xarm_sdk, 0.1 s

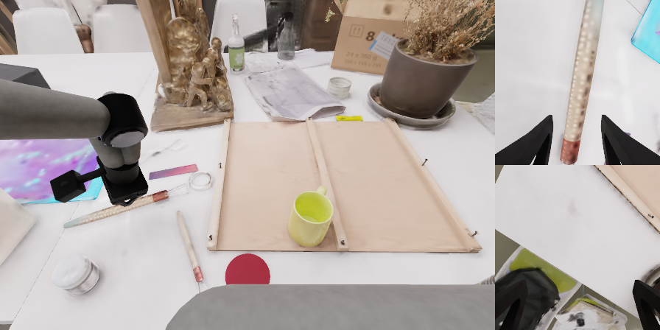R 378 -519 309, 0 0 -100, 77 64 0, 89. L 390 339 74, 10 35 -93, 80 53 29, 41. Base. Camera 65 60 503, 69 1 -72, 1 -100 -1
right.set_servo_cartesian([378.2, -519.4, 309.0, -179.9, 0.1, 130.1])
right.set_gripper_position(843)
left.set_servo_cartesian([389.6, 339.0, 74.2, 162.9, -13.4, 127.3])
left.set_gripper_position(386)
base.move(0.0, 0.0, 0.0)

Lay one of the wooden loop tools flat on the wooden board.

right.set_servo_cartesian([378.3, -519.3, 309.0, -180.0, 0.2, 130.1])
left.set_servo_cartesian([397.9, 338.1, 66.1, 163.9, -13.3, 125.9])
left.set_gripper_position(388)
base.move(-0.1, 0.0, 0.0)
